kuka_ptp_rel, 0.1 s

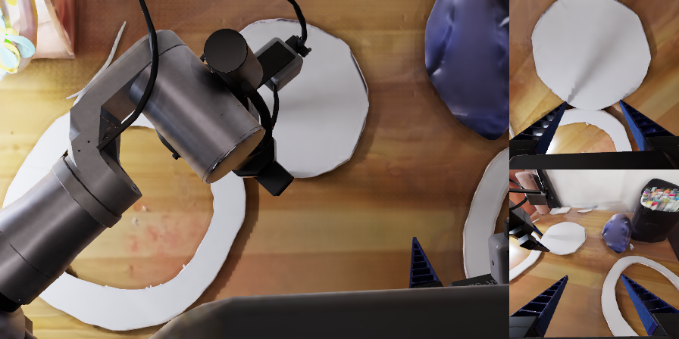R joints 47 -22 14 -142 -7 29 -88, 245 -218 107, 81 13 -57, 17 -99 1, 103. L joints -42 16 -40 -85 30 85 86, 383 10 20, 18 -19 -96, -73 -68 -1, 103. Camera 135 8 876, 24 -1 -97, -6 -100 0

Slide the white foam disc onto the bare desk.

L: PTP_REL {A1 -0.49, A2 -0.34, A3 -0.02, A4 0.87, A5 -0.04, A6 -0.19, A7 0.12}
